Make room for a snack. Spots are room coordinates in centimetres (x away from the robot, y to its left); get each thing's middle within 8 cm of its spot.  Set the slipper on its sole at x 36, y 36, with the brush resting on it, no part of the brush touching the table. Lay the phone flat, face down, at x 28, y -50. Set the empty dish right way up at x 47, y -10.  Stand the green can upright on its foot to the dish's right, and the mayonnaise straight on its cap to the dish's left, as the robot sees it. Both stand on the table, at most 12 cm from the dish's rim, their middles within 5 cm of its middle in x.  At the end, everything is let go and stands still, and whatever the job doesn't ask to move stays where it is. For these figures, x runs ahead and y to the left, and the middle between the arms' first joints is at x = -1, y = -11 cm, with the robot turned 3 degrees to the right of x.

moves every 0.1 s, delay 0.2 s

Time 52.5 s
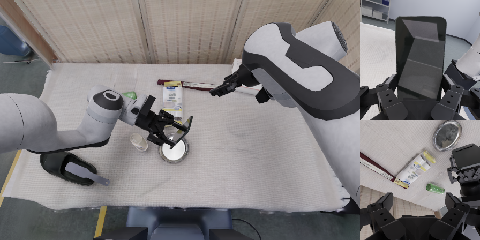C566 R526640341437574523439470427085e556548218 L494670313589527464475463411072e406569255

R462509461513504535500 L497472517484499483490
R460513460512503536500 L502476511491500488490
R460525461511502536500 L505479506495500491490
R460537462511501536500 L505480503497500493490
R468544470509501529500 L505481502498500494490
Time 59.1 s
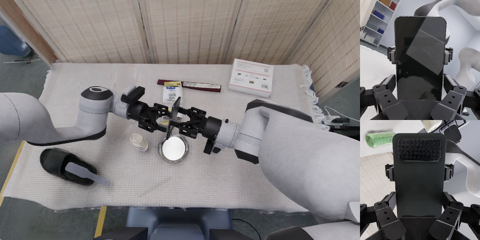C566 R491654324407500537468450420072e546554234 L492661319593500463468450419085e396580261

R513498495 L487502505
R531503487499500495490 L472505513501499502500
R546508479496499490490 L457507521502499504500
R564519470492499481490 L441514532506498510500
R575526466487500474490 L432520539509497515500
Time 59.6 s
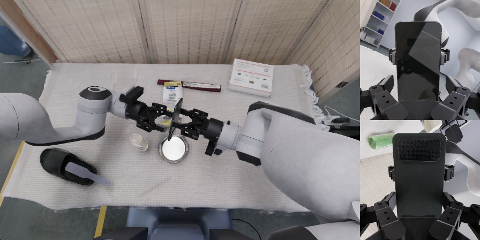C566 R498657321407506537465449421072e549552231 L485662322594502465470451418085e395580261

R579532462484500468490 L426526545512495520500
R580534461483501465490 L425529548514495524500
R578535460482501464490 L425532551515494527500
R578536460482501463490 L426533552517493528500
R579537461482502462490 L427533553518492528500
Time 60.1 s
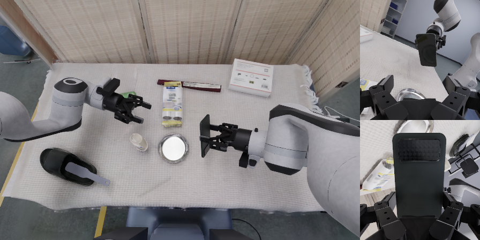C566 R525672310418547532446452431072e558549220 L461671335593524473485457411085e393581260

R580539462482502461490 L427533553518492528500
R580539463483502461490 L427533552519493528500
R580540464483503461490 L426532553519493528500
R580541465484503460490 L425531553520493528500
R580543466484503460490 L425530553520492527500
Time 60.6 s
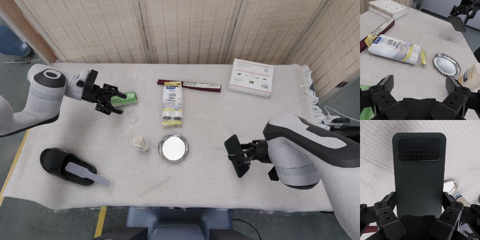C566 R558689294457589516423472443072e562548212 L431685355580559494510477403085e393581260

R571547471486502464490 L436525546517494523500
R562551477488502469490 L447521539514495519500
R544551487491501478490 L466513527509498513500
R531551495494500484490 L481508519506500509500
R520540502496498490490 L489504514504501506500
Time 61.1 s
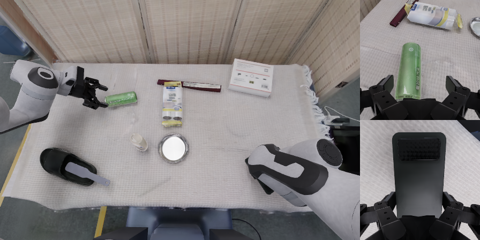C566 R580705282492600502414495449072e560550221 L412693366565575511521496402085e393582261

R514530508498497493490 L492502512503501505500
R512518512500497495490 L491501511503500504500
R512509513501497497490 L490500510503500504500
R511505513502497497514 L492500508502500503500
R510503512502497497513 L495500505
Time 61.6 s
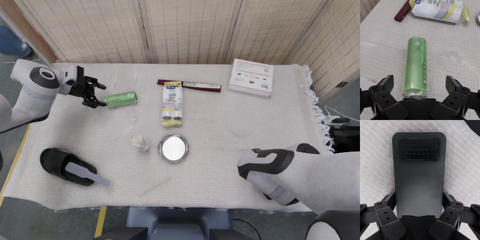C566 R582714281498600498414497450072e557554234 L410694368563577512521499402085e394583262

R509503511502497497513 L498501503
R509503510501497498507
R509503509501497498500
R509503509501497498500
R508503509501497498500
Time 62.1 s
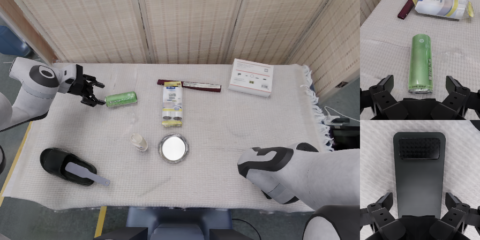C566 R582713282498600499414498450085e558554236 L409694370562578513521500402085e394583262

R507504508501498498500
R505504505
R503503502
hold
hold
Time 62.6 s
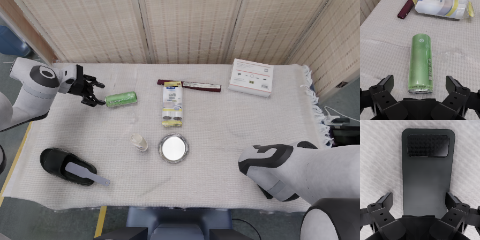C566 R584714284500600500415500448085e558555237 L409694370562578513521500402085e394583262

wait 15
R499492499 L503504499
R499486499 L505510499
R502467499 L511524500
R502450498500499501500 L516537501
R509434495500497502500 L521544502
R517424491501496504500 L523545503
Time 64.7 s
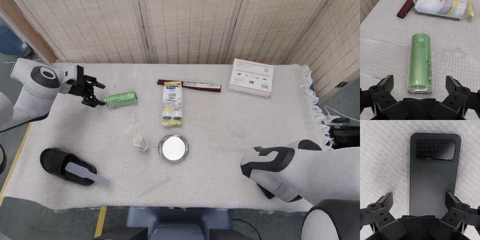C566 R588710285503600500416502446085e559553230 L410697369562578513521499402085e394585263

R532419487501495504500 L519535504
R545418486501493504500 L515524505
R555418486501492502500 L509512506
R561420486501489501500 L504505506
R563422485500488500500 L502502506
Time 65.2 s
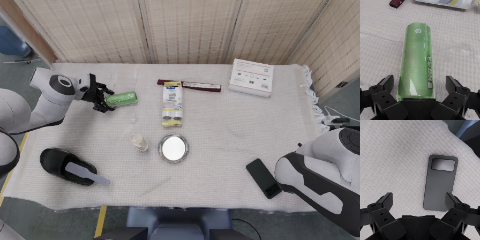C566 R601684283500600500420500440085e567548201 L416709369562578511521498402085e394590267

R564425484499488500500 L502502506
R555437485498489500500 L503503505502501500460
R546448486497491500500 L504504505502501500460
R528469489497494499500 L504505505501501500460
R515484491496496499500 L505505504501500499460
